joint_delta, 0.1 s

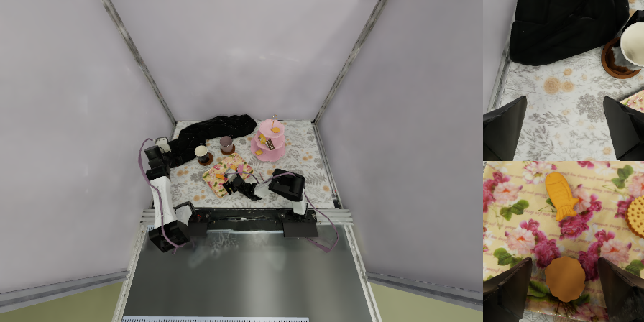R joints 68 112 42 40 16 9, 205 97 21, 57 67 -47, 77 -64 0, 72. L joints 22 52 51 -35 8 5, 264 397 223, 79 18 -59, 22 -97 0, 83. Camera -168 3 961, 49 2 -87, 0 -100 -2

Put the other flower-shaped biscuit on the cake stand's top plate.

R507503482497503505501 L500500500500500500501
